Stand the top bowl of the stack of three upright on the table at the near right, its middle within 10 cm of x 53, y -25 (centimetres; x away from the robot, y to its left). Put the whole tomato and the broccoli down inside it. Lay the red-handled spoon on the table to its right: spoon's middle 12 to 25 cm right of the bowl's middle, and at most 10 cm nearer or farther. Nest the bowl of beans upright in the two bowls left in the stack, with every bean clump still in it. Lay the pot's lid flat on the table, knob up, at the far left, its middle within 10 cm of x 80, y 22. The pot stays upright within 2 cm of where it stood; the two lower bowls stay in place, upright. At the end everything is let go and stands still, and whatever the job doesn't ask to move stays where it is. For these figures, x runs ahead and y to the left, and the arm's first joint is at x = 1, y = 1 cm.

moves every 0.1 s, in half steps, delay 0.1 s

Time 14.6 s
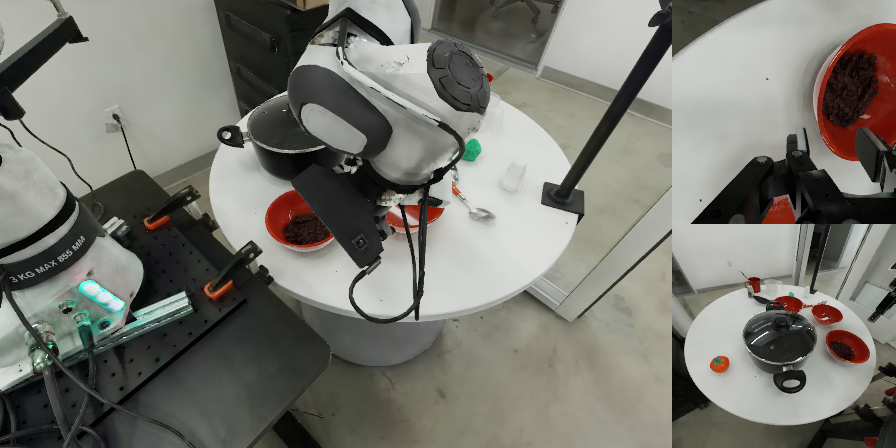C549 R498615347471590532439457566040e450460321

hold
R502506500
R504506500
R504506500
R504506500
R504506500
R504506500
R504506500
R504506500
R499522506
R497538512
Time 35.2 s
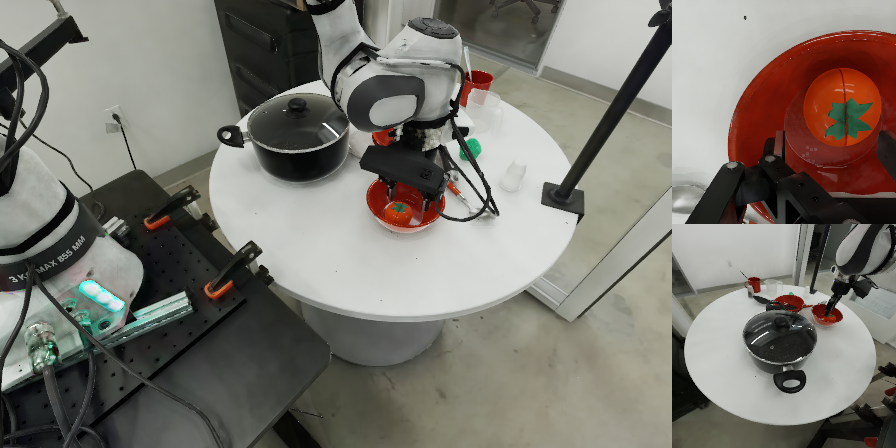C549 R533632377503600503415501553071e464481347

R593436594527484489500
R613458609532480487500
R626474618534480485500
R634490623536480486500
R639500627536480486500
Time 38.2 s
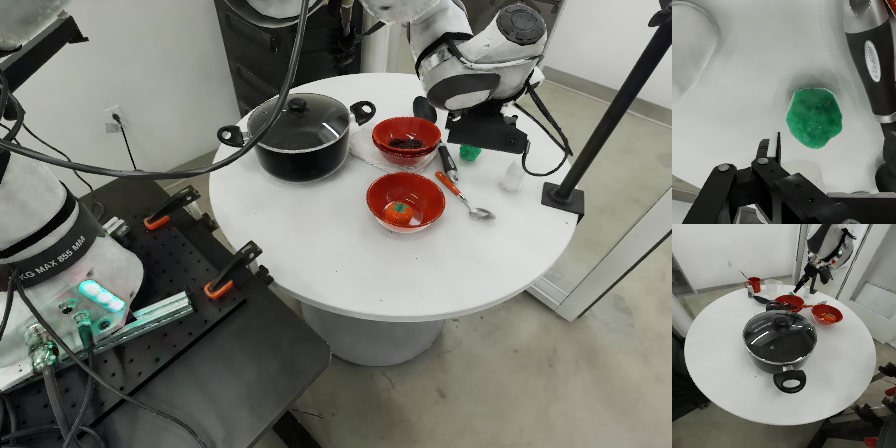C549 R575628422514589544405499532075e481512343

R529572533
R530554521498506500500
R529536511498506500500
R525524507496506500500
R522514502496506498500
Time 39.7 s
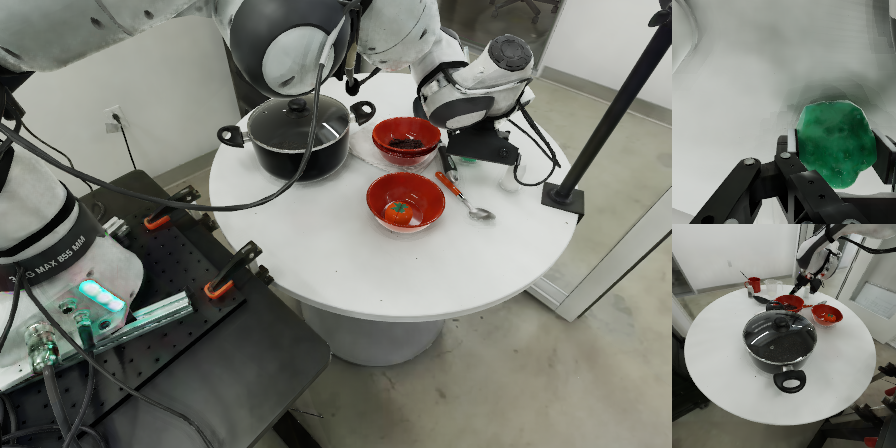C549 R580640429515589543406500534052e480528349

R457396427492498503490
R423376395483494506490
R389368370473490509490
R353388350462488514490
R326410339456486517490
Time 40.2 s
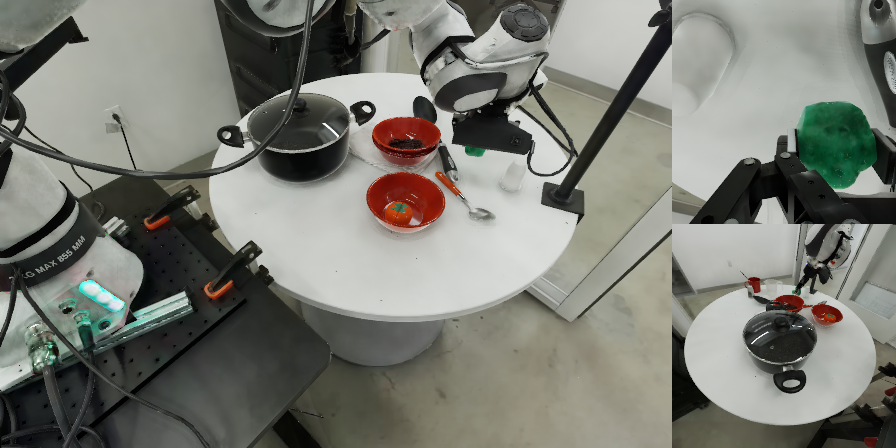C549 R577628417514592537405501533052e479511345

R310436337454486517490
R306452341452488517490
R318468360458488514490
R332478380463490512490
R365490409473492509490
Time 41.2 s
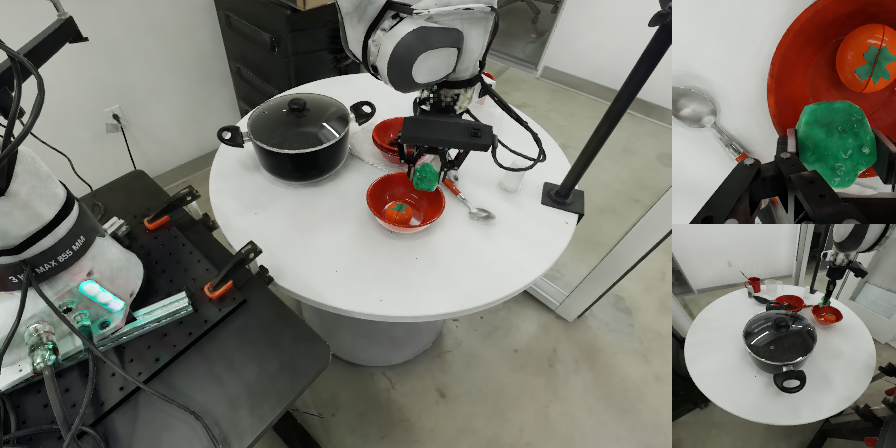C549 R541623383500600499403500523052e464479345

R471480493
R470480495
R470482495
R474490495
R480498496
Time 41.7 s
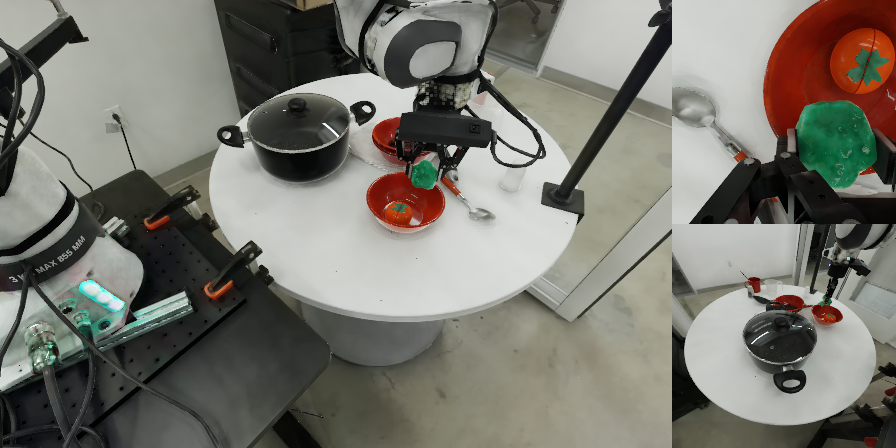C549 R539621382500600499403500523052e462477344

R488504499
R496508502
R504508502
R506506503
R508504503
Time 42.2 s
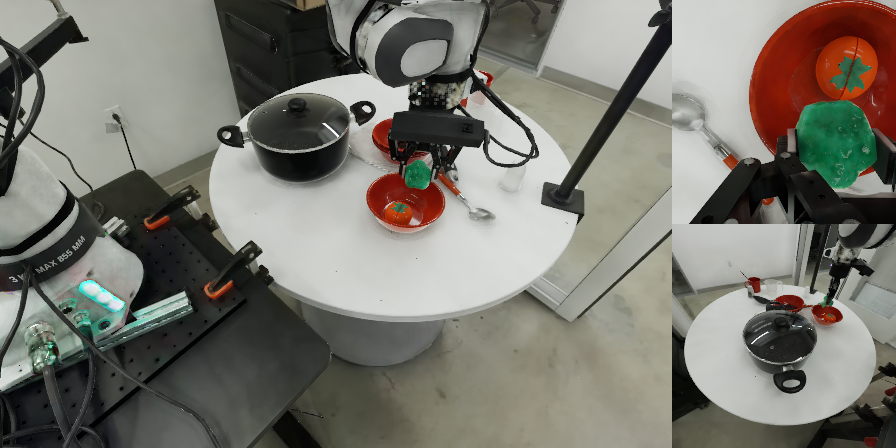C549 R536620381499600499402499522052e461475344

R508504503
R506504503
R506504503
R506506503
R506504503
R506504503
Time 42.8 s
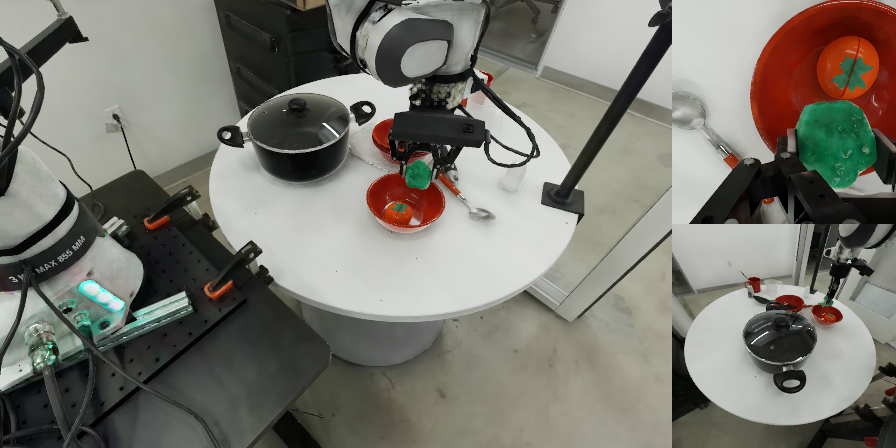C549 R537620381499600500402499521052e461475343

R506504503
R504504502
hold
hold
hold
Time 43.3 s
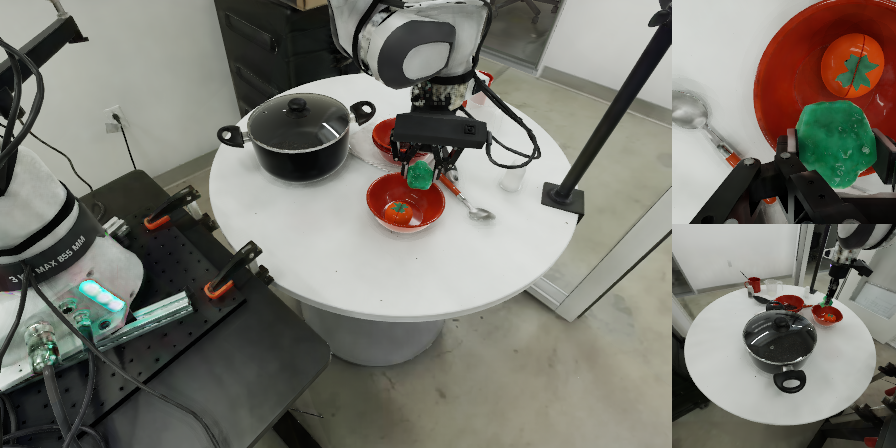C549 R537621382499600500402500521052e462477344

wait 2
R500520502
R502540502
R502566502
R506584503
R506580503
R508568505
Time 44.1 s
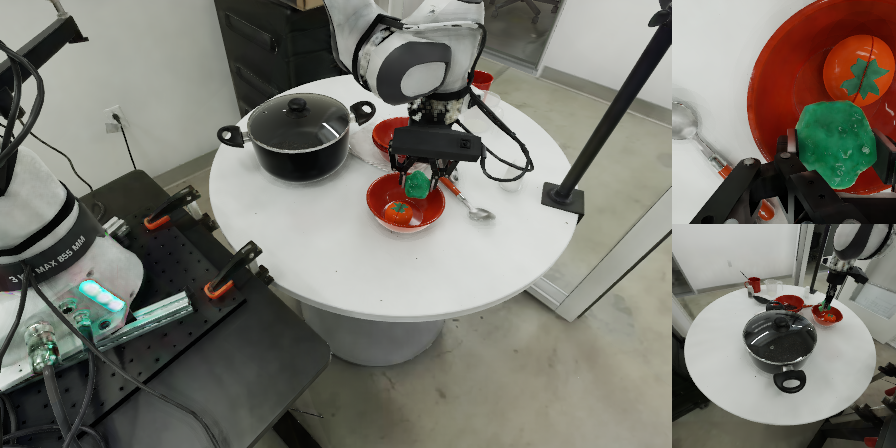C549 R537629382499600500402499521052e465481345

R508546505
R508528505
R506514503
R506506503
R504502502500502498514
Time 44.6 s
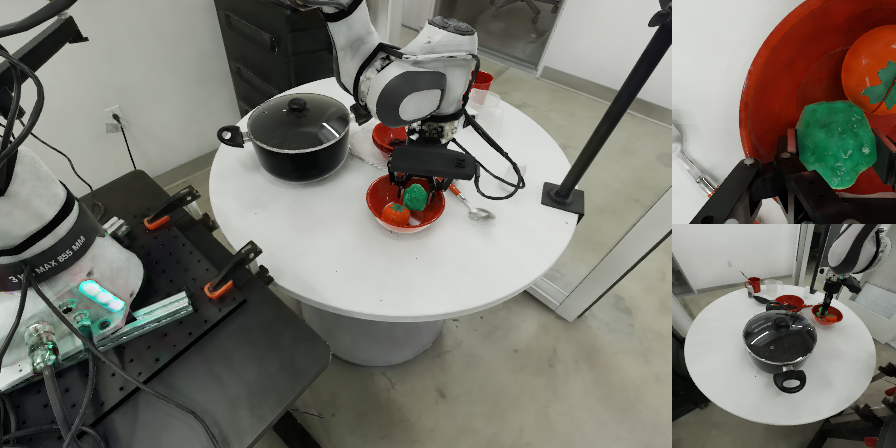C549 R537637382499600499402499521052e468487347

R504500502500502498513
R502500502500502498513
R502502502500502498507
R500484500
R500468500
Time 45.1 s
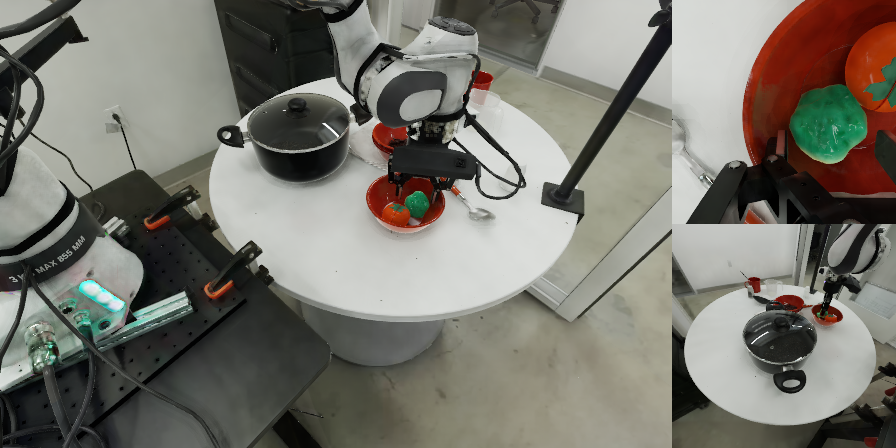C549 R538637382499600500402499521065e468487347

R500438500
R500410500500500500500
R510404505500488502500
R517408508498476504500
R540430518498454504500
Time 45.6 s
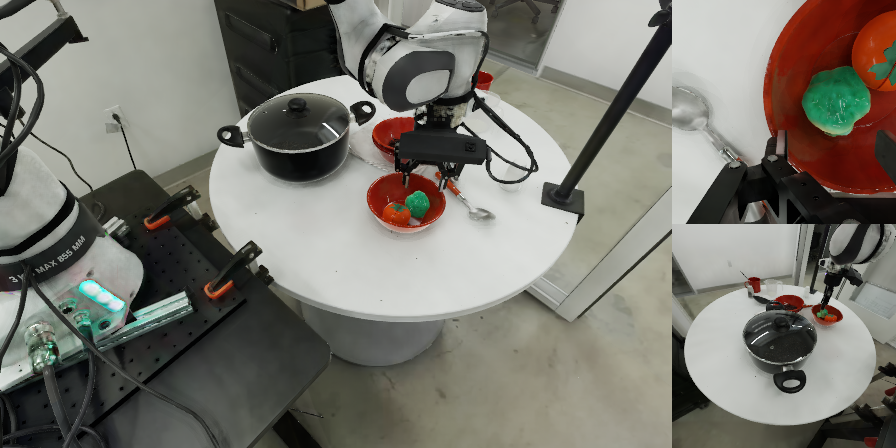C549 R542628384501600501402501519065e467483346

R566454527498438504500
R583474533496430504500
R595490534496426504500
R593506534496432504500
R585514533496440504500
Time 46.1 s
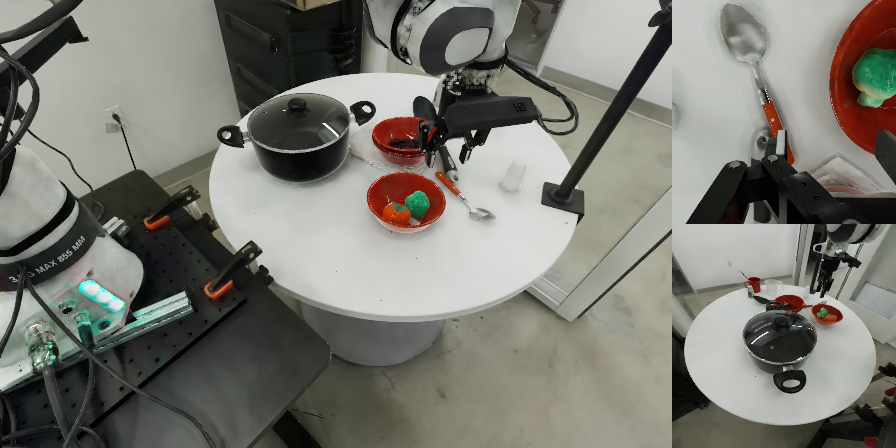C549 R553619390501600501402501482065e469485344

R566524525496454502500
R548530519496466502500
R529524509496478502500
R516516504496488504500
R508506499496492504500
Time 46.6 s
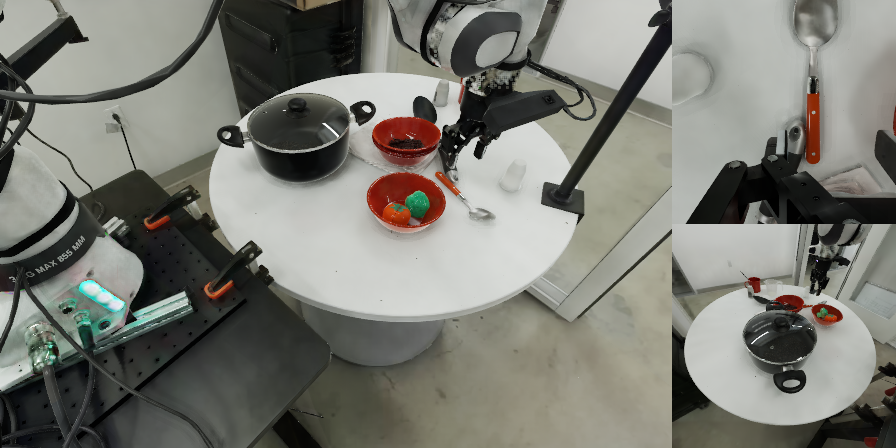C549 R563623395501600502409501460065e474495344

R504498496496494504500
R502496496496496502500
R500496496
R498498496
hold
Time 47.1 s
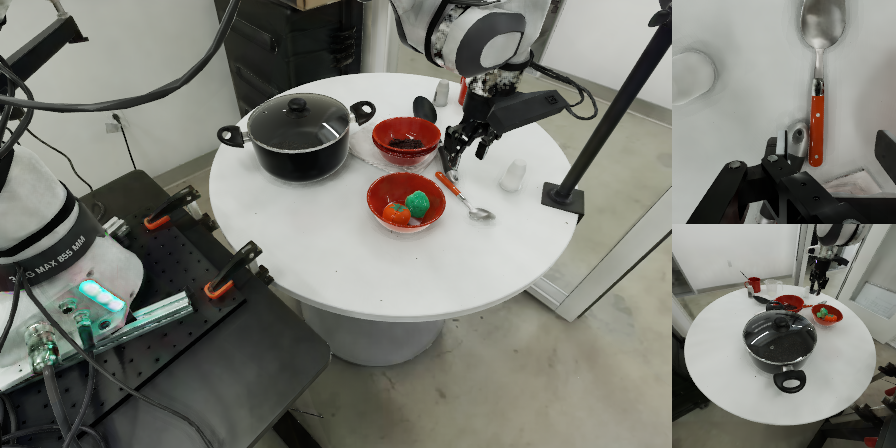C549 R564623395500600501410500457065e475497344

hold
hold
hold
hold
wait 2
R502518502500500500471
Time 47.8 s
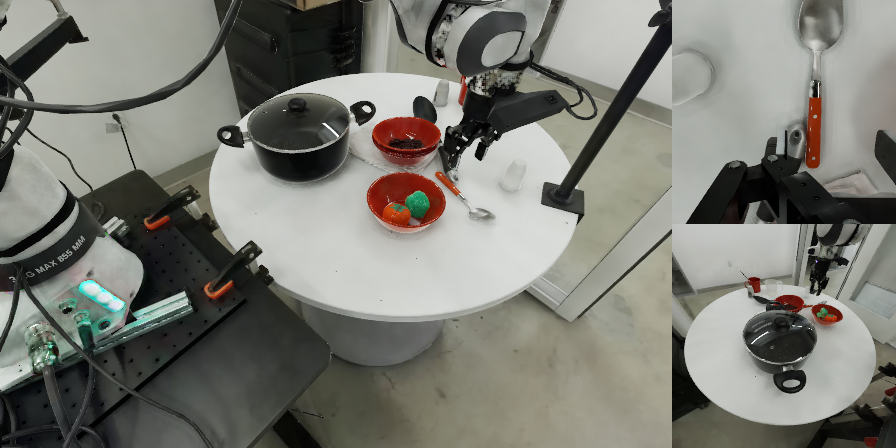C549 R564623394500600500410500457065e475497344

R502536502500500500471
R504568504500500500473
R507596507500500500484
R511600507502500498494
R515594510
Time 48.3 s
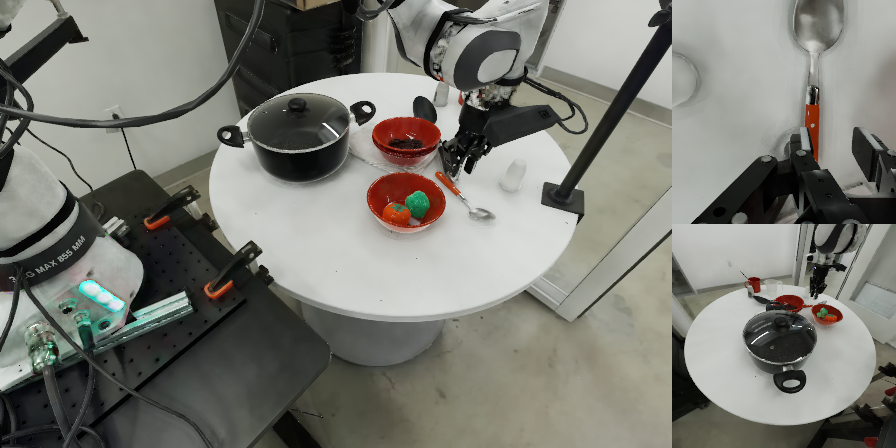C549 R563631394498600499410497457036e477502345

R517572510503498494500
R517552510501498494500
R517532510501498494500
R515520510501498494500
R513510509501498494500
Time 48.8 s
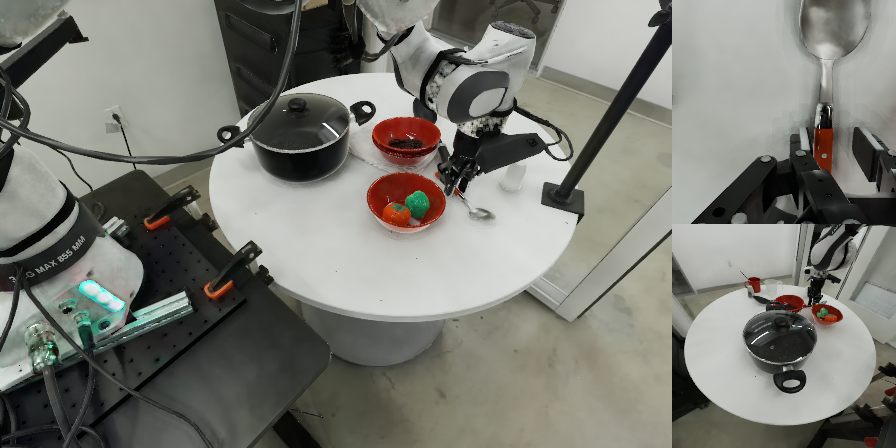C549 R563643394497600499410497457036e480512346

R511506507501498494500
R509504507
R509502507
R508502505501498494464
R508504505501498494464
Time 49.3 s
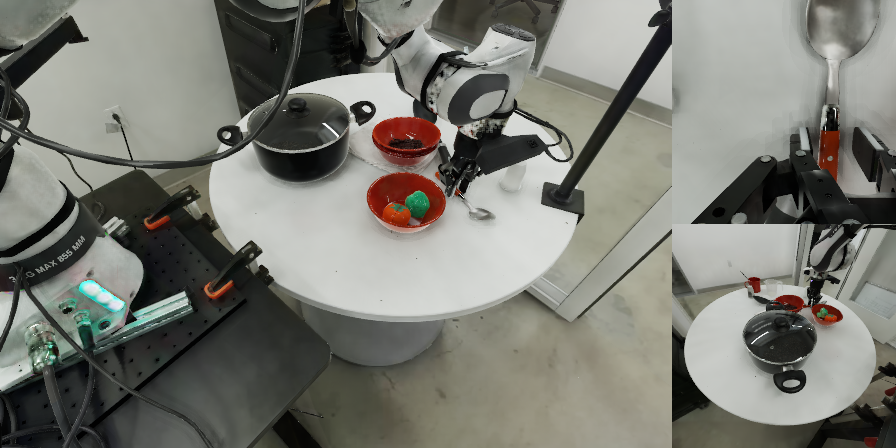C549 R564644394498600500410498457035e480513346

R506504503500498496467
R502504500498498498477
R498488496498500498486
R495472493498500500487
R494454479500512500487
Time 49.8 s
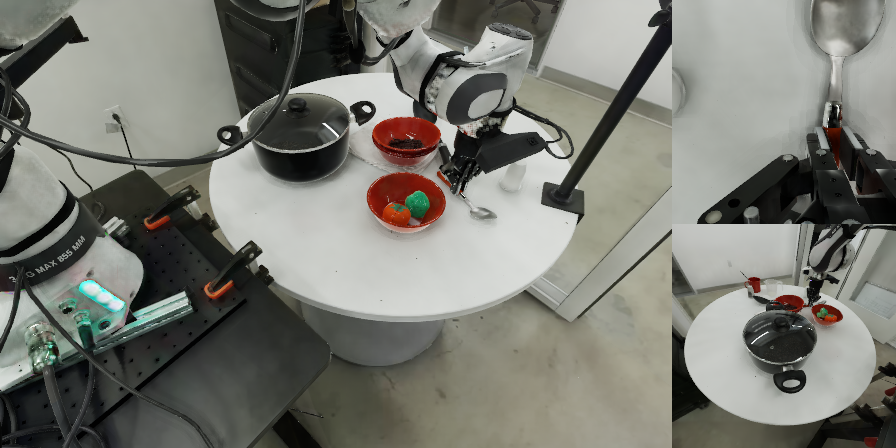C549 R565644396500600500410500456013e479513347

R496436463500526500490
R495426437500550502490
R489422416502570502490
R484430402504584504490
R479438393504592504490
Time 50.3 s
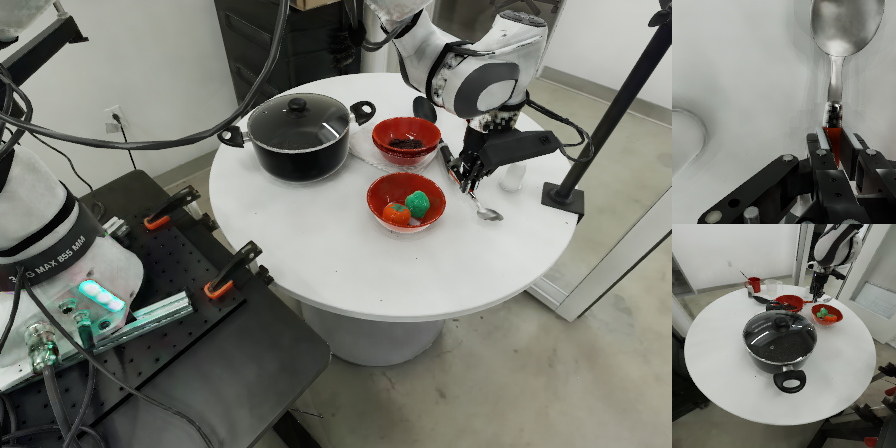C549 R568637388502600499403501476013e479507345

R475446391504596504490
R473452393504596504490
R473462399504596504490
R474468403506594503490
R475478417506584503490
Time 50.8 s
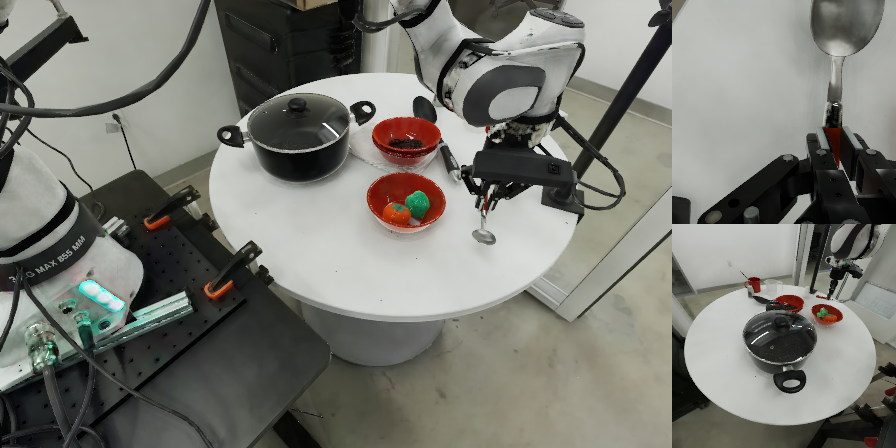C549 R570632370501600498403502526013e477498342

R475486429506574503490
R475496449506556503490
R477504467506544503490
R478500484506528503490
R479496494506520503490
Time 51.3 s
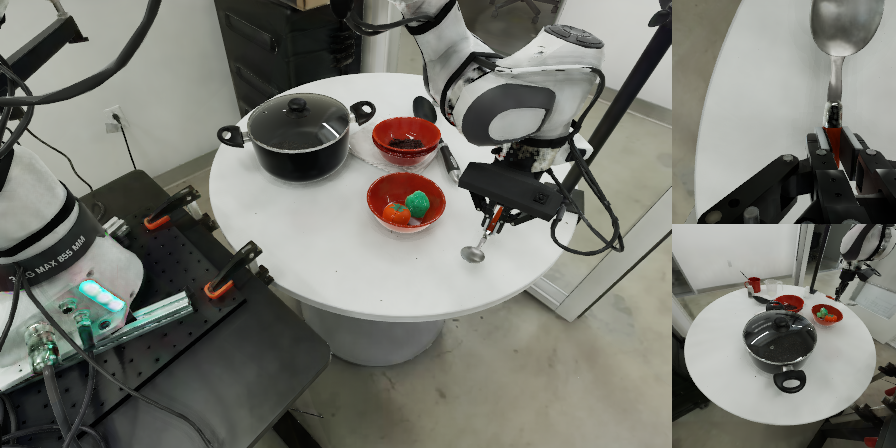C549 R569632356501600498422502562013e477496339

R482492500506514503490
R484490500506512503490
R484490500506510503490
R484490500504508502490
R484490500504506502490
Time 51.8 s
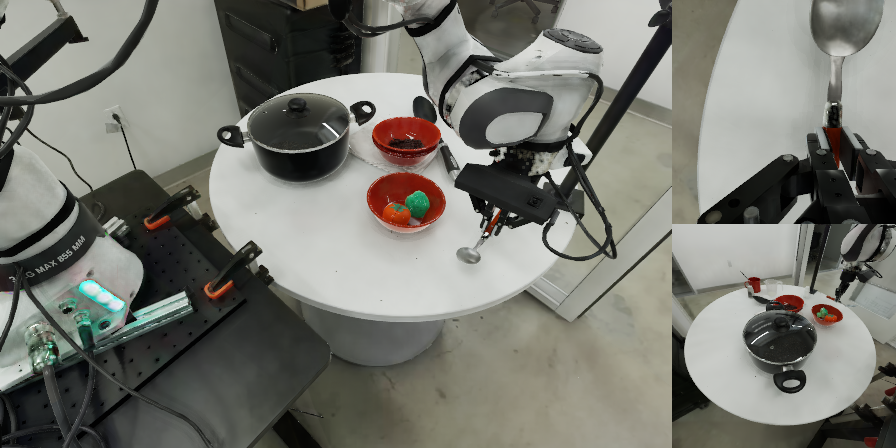C549 R569633356501600499425502566013e477496339

R486488499
R490490499
R494492499
R498496502
hold
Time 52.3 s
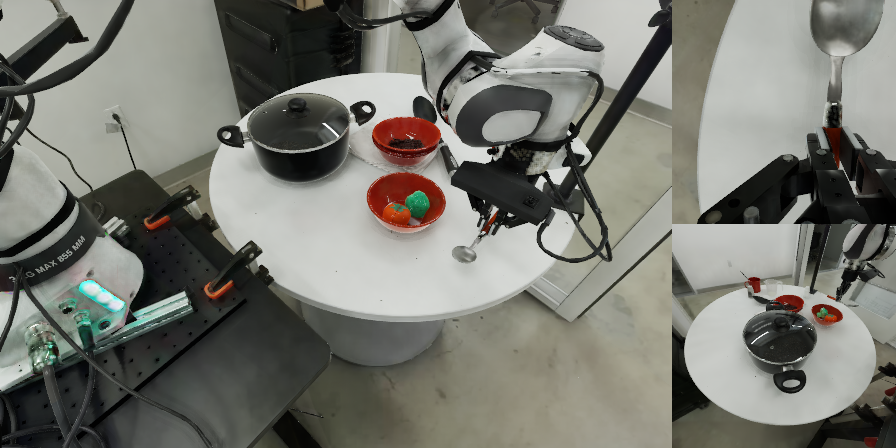C549 R567631356500600500426500568013e476494339

R500504504
R502504504
R502504502
R504504500
R504504500
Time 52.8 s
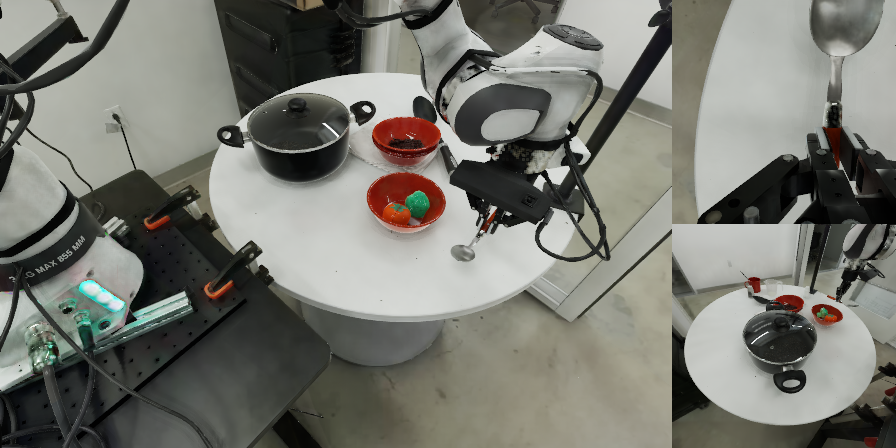C549 R566631356500600500426500568013e476494339

R504504500
R504502500
R504502500
R504520500
R506538501
R506556501
R510570501
R514566501
R516556502
R518540504
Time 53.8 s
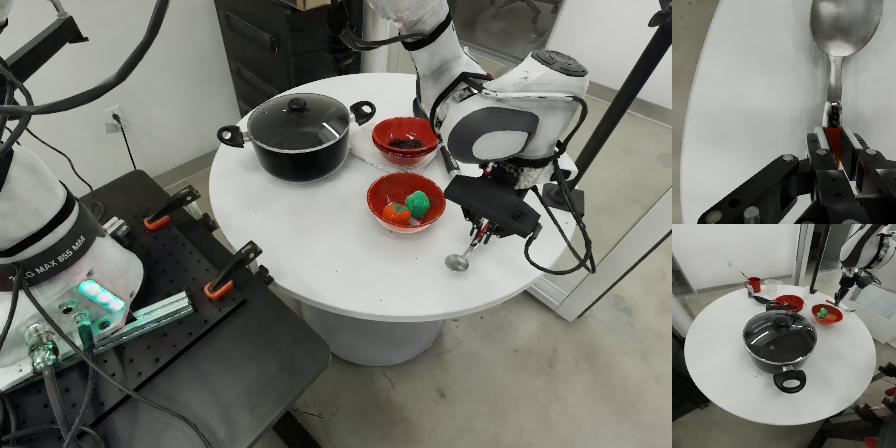C549 R565640356499600500426500568013e478498339

R518528504
R516518504
R514510503
R512508503500500500521
R510508503500500500521
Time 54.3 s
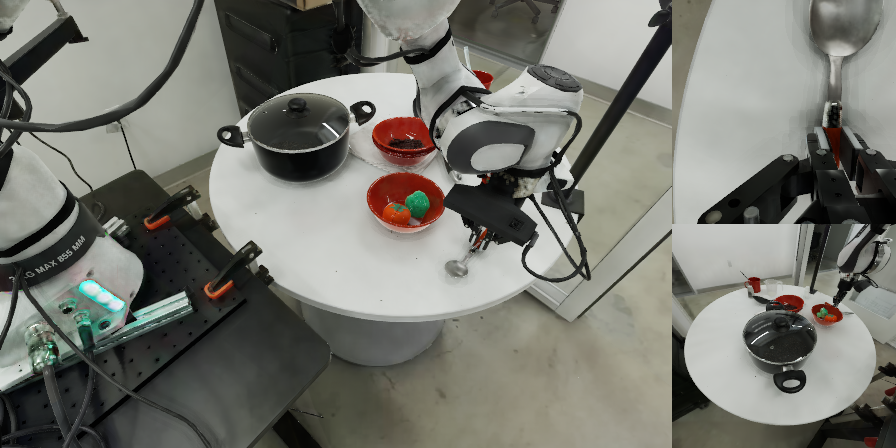C549 R566643356500600500426500567013e479502339

R510508503500500500520
R508508503500500500512
R506490503
R504470500
R489432509
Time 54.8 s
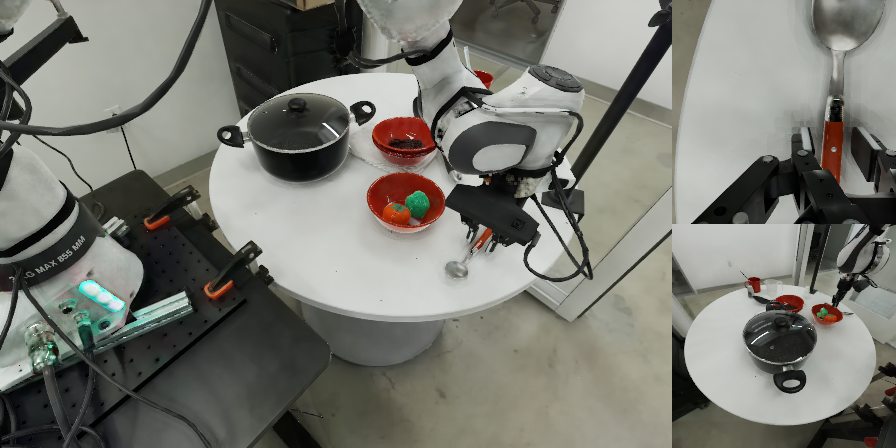C549 R568643356500600500426500567034e479502339

R472400517502498500500
R427376541502496500500
R385364560504492500500
R345370578506490501540
R324380586506490497540
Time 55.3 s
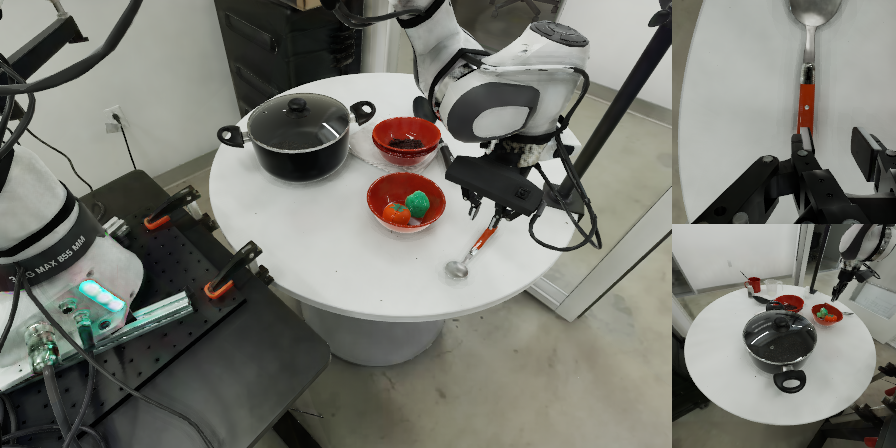C549 R565629363503600503424500565035e474492340

R314394587507490495539
R308406582507492495529
R308414580509492495519
R313418577509492493510
R317420575509490493500
